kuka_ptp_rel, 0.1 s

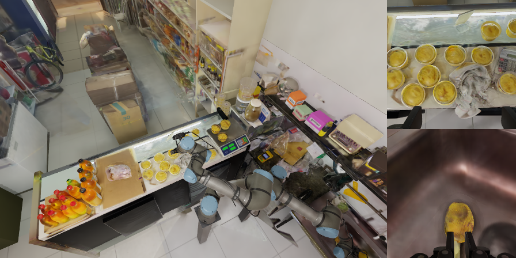R joints -240 -184 -44 -49 133 -100, -629 -726 -360, 42 -57 -71, -80 -59 -1, 15. L joints -46 -54 -111 -85 73 40, 373 364 425, 48 1 -88, 1 -100 -1, 88. Camera -321 567 1529, 58 -26 -77, -41 -91 0

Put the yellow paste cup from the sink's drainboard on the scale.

R: PTP_REL {A1 0.00, A2 -0.13, A3 0.16, A4 -0.01, A5 0.00, A6 0.00}
